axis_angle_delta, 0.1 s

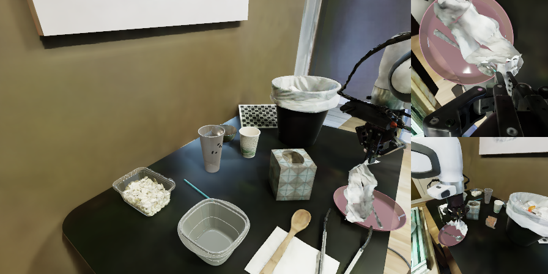R 269 -151 156, -1 0 -100, 88 -47 -1, 8. Camera 209 607 552, 63 -63 -47, -72 -70 -3

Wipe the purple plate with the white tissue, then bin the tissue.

position: 1.4 -1.0 7.7; rotation: -0.47 -0.89 0.00 0.6; gripper: 0.0
